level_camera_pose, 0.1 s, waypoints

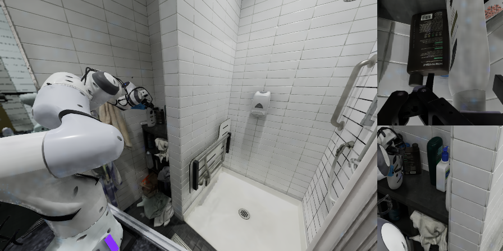R -382 241 1150, 23 68 70, -95 0 32, 74. Camera 544, 0 34 94, 100 0 0
R405560538523568570405500532074

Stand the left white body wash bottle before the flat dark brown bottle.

R402556528523569569405500532074
